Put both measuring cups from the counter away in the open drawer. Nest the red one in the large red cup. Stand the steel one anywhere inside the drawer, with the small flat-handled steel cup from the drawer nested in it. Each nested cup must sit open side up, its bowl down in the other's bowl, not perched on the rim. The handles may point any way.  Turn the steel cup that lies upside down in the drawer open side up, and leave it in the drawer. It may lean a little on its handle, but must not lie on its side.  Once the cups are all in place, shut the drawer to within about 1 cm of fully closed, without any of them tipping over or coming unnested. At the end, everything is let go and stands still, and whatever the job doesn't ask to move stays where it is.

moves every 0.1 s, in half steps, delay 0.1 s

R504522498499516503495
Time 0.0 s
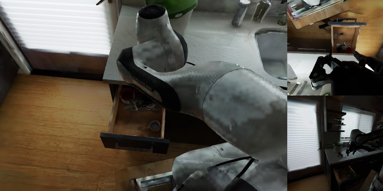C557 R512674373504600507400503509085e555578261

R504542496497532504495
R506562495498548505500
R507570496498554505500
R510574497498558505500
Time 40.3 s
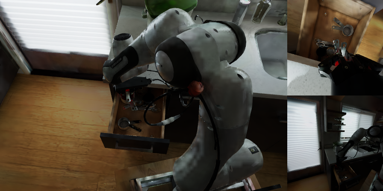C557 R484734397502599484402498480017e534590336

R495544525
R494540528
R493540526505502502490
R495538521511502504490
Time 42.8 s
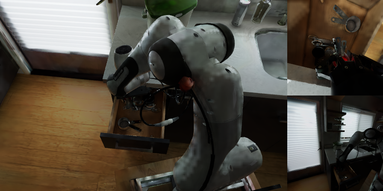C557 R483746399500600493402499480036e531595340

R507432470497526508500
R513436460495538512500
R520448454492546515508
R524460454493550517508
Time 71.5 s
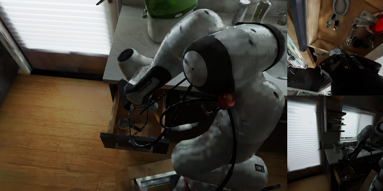C557 R514731384531595497475511596006e548582326

R466586490497502499495
R470588493497500499495
R471570496
R469568496
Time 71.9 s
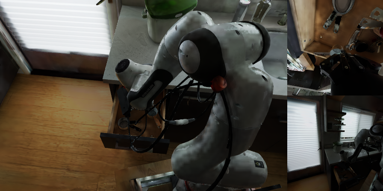C557 R514742383536593498475512596006e547588337

R470564497498500505495
R470558499499500507495
R469554496499500507495
R468546494497500508495e484530530
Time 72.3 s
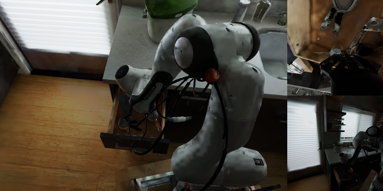C557 R515751383537593498474512596006e545594343

R468540494498500510495e483526524
R468530494498500510495
R468520494497500508495
R468514494499502507495
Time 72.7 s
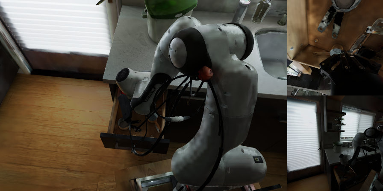C557 R515754383537593498473513596006e544596345

R468512494499502507495
R468512494497502508523
R468512494497502508523
R471512492497502508522
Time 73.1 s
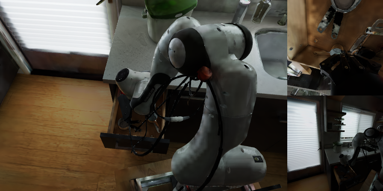C557 R514755383536593498473512595010e543596346

R476510492499502507519
R483468493498500505509
R491426496
R499396494496492504500
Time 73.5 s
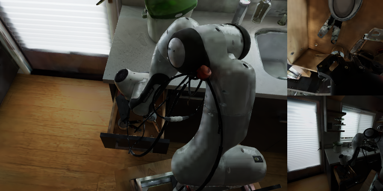C557 R510755382533594497473512596028e543596346

R513376491496482504500
R529376481492470506500
R535384471490462507500
R537392466488458508500
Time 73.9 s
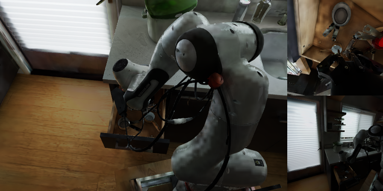C557 R506742383527596497466513593028e546589337

R535400467489456510500
R534426474495466507500
R535452480498478501500
R534476483501488497500
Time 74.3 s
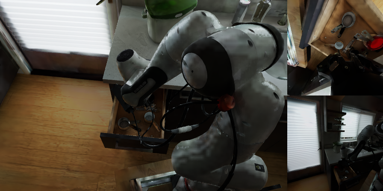C557 R506729380522597496450515585028e547581323

R529488486501492497500
R523494488
R522494491
R520492495
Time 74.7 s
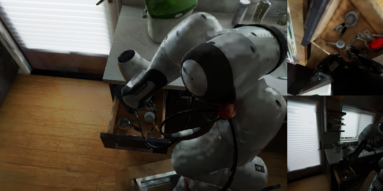C557 R508728379523597497447515584028e546579319

R512492496
R505492497
R500496500
hold
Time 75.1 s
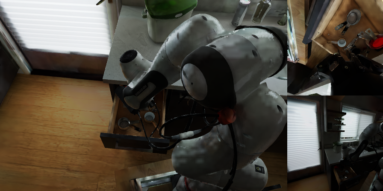C557 R510727378523597497446515583028e546578317

hold
R498502501
R498504501
R498504501
R498504501
R498504501
R498504501
R498504501
R485502474496492504490
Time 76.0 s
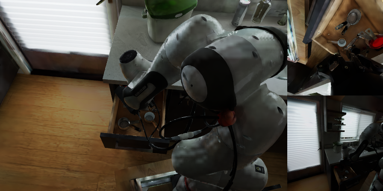C557 R510727378524597498446515583028e545578316

R471502447493482508490
R462498425492474511493
R462494411494470510500
R469486411496468509500
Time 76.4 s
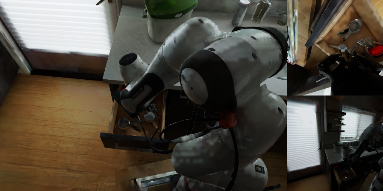C557 R505729371518598494439516578018e544577314

R472484413497466508500
R472482413499466507490
R473482415499466507490
R473484415499466507493
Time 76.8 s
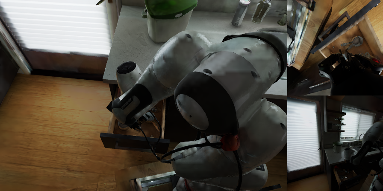C557 R497728356511599490425515565008e540576303

R473484415499466507500
R471486416500466509500
R470486417500468509500
R470488417498466510491
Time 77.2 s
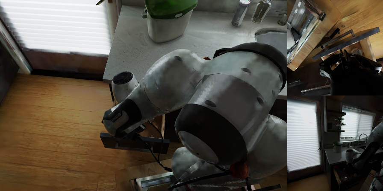C557 R491728342507599488415512551009e538575292

R470492417496466511491
R473494424496468511494
R473512428495466512500
R473530433494464514500
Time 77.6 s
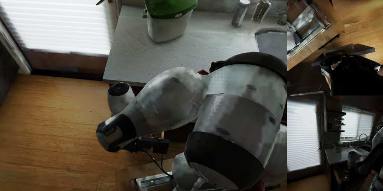C557 R487728331504599486408509538000e539575287

R482528451495472512500
R488552462490474512500
R487572470487474511500
R488568477488478508500
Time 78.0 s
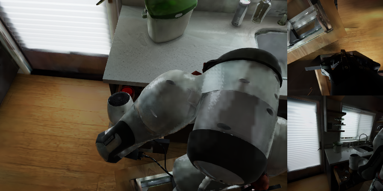C557 R484732325500599486403503524000e538575291

R492570479487482506500
R493566486487484506500
R492556493489488505500
R490546494491490504500
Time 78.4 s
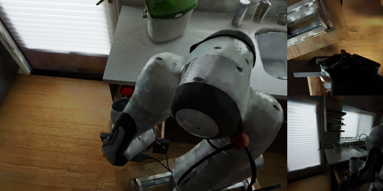C557 R484741323498598482401501514000e534578307

R488532504493494504500
R489520514496496502500
R492510529
R495506538502496499500
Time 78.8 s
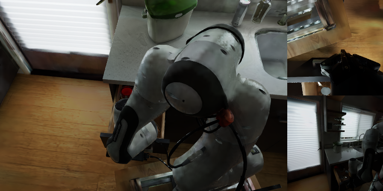C557 R484746325497598479401499512000e532581317

R497504553506496499500
R501504564510496497500
R503502586514498497500
R504500601516502496500
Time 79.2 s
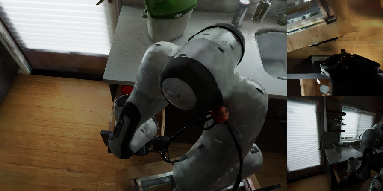C557 R485746332497599483400499509000e532582319

R503500586514504497500
R502500589514504497500
R503500590516504496500
R502500593516504496500
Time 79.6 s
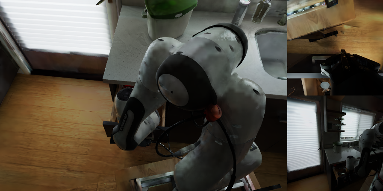C557 R486746343498599489400499509000e532582321

R502500602519504497500
R503500608519504497500
R503500608519504497500
R502500611519504497500
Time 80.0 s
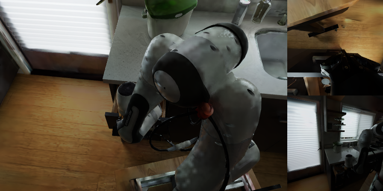C557 R488746358499600498400499509000e531584323

R503500613519504497500
R501502609519504497500
R502502611521504496500e465520515
R501502614521504496500e462522514
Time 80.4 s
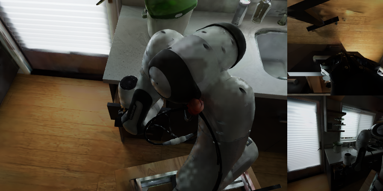C557 R490746370500600505400499509000e530585325

R502502611521502496500
R503502613521502496500
R502500615521502496500
R502500611521502496500
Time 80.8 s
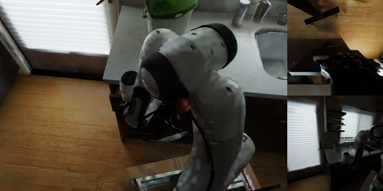C557 R492746385501599515400500509000e526588327

R500500589516502496500
R497500580514502497500
R496500569513502498500
R495500563511502499500
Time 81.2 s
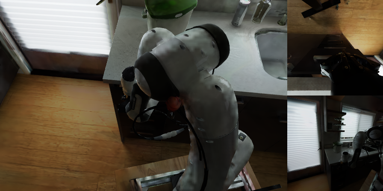C557 R493746394502598520400500509000e523591329

R495498558510502497500
R495498552508502498500
R495498547508502498500
R495498545508502498500
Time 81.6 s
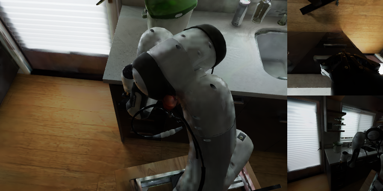C557 R493746400502597523400500510000e522592331

R495498543508502498500
R495498543508500498500
R495498540508500498500
R495498534506500499500
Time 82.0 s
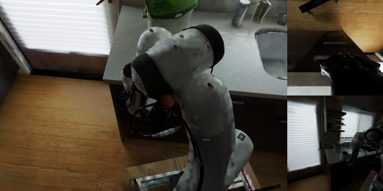C557 R493747403502597524400500510000e521593332

R494498528506502499500
R494498523
R493498521
R495498521
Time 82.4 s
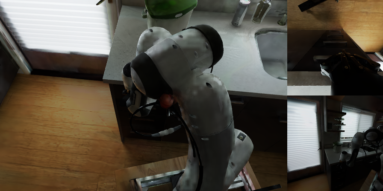C557 R493747404502597525400500510000e521594332

R494498519
R494498514
R494498510
R497496508
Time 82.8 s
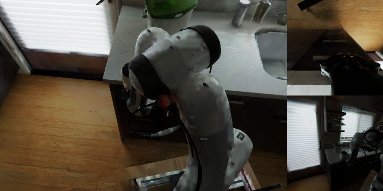C557 R493747406503596526401500510000e520594332

R499496507
R501494506
R501494506
R501494506
R501494506
R501494506
R501494506
R501494506
R501494506
R497464477487500502540
